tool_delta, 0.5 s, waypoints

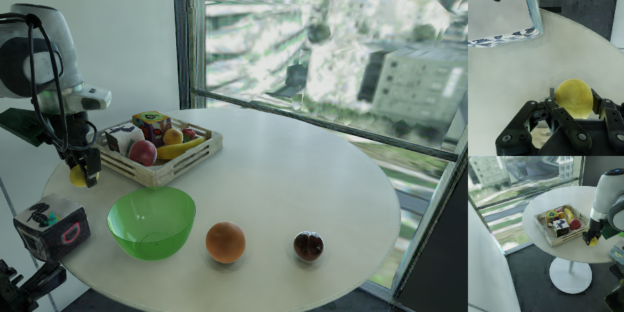R -322 380 545, 1 100 1, -83 0 56, 53. Camera 430, 2 49 87, 100 -4 0

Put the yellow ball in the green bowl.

R503314413500502498460
